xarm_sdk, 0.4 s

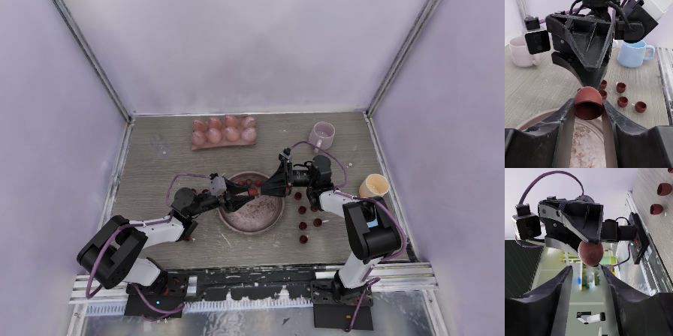R 281 -37 217, -4 100 -1, 1 0 -100, 33. L 262 13 215, 34 -93 14, -94 -34 3, 29. Camera -105 -13 1002, 50 2 -86, 5 -100 0
right.set_servo_cartesian([280.5, -37.1, 217.1, -90.3, -0.4, 2.3])
right.set_gripper_position(312)
left.set_servo_cartesian([262.3, 12.8, 215.3, 11.8, -81.8, 97.9])
left.set_gripper_position(281)

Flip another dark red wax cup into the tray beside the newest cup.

right.set_servo_cartesian([278.2, -32.4, 218.4, -89.9, -0.2, 2.6])
right.set_gripper_position(308)
left.set_servo_cartesian([259.9, 11.6, 224.0, -1.0, -79.7, 109.4])
left.set_gripper_position(219)
